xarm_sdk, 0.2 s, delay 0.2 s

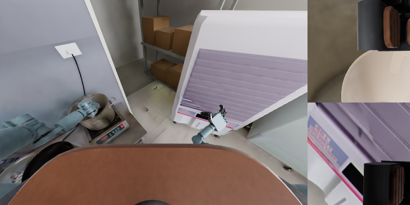R 461 -458 309, 68 20 -71, -22 97 7, 144, tips -79 -43 124, -125 -203 92, -100 -217 86, -14 -81 62, 5 -92 53. L 525 599 228, -60 38 -70, 63 77 -13, 104, tips -76 60 116, -99 176 111, -75 188 107, -12 82 61, 8 92 54. Base. Camera 63 -2 929, 64 1 -76, 0 -100 -1
right.set_servo_cartesian([461.4, -458.3, 309.2, 174.6, 44.8, -171.0])
right.set_gripper_position(846)
right.move_thumb(-78.6, -42.6, 123.7)
right.move_index(-125.1, -203.3, 92.1)
right.move_middle(-100.5, -217.0, 86.2)
right.move_ring(-14.1, -81.5, 61.7)
right.move_little(5.4, -91.9, 52.7)
left.set_servo_cartesian([525.2, 599.3, 227.9, -169.9, -44.3, 133.7])
left.set_gripper_position(598)
left.move_thumb(-76.4, 59.8, 116.3)
left.move_index(-99.3, 175.5, 110.6)
left.move_middle(-75.3, 188.4, 107.0)
left.move_ring(-12.0, 82.2, 60.7)
left.move_little(8.4, 92.2, 53.9)
base.move(0.0, 0.0, 0.0)

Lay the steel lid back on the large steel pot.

right.set_servo_cartesian([461.4, -458.3, 309.2, 174.6, 44.8, -171.2])
right.set_gripper_position(848)
right.move_index(-125.5, -203.8, 91.5)
right.move_middle(-100.6, -217.2, 85.9)
left.set_servo_cartesian([520.3, 594.2, 240.0, -168.9, -44.8, 133.0])
left.set_gripper_position(633)
left.move_index(-99.8, 176.5, 110.2)
left.move_middle(-75.9, 189.8, 106.4)
left.move_ring(-12.0, 82.3, 61.0)
left.move_little(8.4, 92.1, 53.7)
